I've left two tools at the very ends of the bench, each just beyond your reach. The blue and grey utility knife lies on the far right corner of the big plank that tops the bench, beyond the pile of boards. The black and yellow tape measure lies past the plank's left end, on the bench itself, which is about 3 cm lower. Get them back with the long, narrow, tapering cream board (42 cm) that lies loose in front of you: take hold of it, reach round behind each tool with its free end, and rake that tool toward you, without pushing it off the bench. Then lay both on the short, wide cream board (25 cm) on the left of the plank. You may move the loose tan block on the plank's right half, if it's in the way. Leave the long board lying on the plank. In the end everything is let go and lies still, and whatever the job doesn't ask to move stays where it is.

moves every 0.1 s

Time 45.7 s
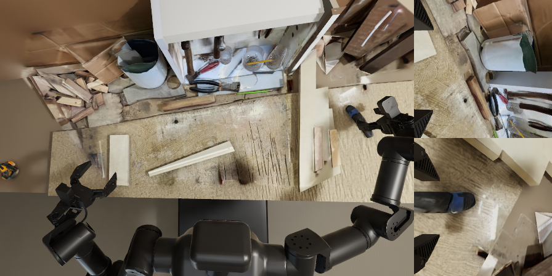C583 R654784300489594534583490555080e618719202 L383744251533558574591502458108e392746141

L530520525500515503500e488495507
L540527528501519503500e486494509
L551534527501522501500e485493510
L560540523501523500500e483492512
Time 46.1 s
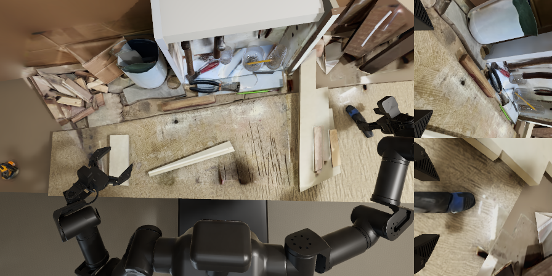C583 R654784300489594534583490555080e618719202 L400754263549558565576508435108e386744145

L568543515500524498500e483491513
L573546505500524496500e484491513
L573546495500522495500e485491512
L570545484499520494500e487491511
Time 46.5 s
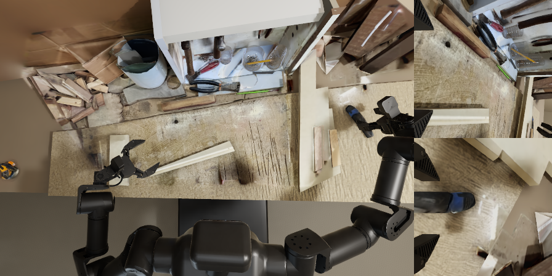C583 R654784300489594534583490555080e618719202 L428771264570554547552507415108e380740150

L564541475498518493500e488492510
L555536470497515493500e490493508
L544529470497511494500e492494506
L532521475498508495500e494495505
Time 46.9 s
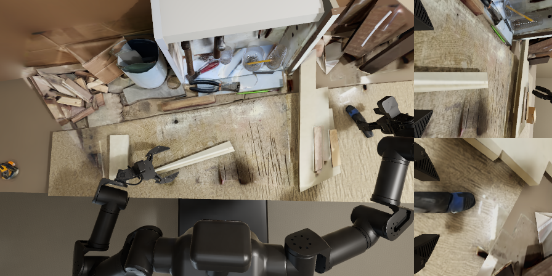C583 R654784300489594534583490555080e618719202 L449783254582548532535502406108e376738153

L518513483498505497500e496497503
L507507493e498499502
L502502498
hold
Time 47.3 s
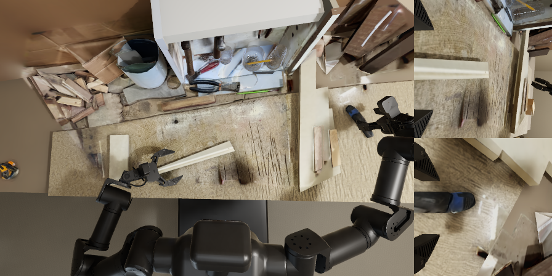C583 R654784300489594534583490555080e618719202 L452785251584547528532500405108e376737154

hold
hold
L499506500500500500472
L499512500500500500472
L499516500500500500476
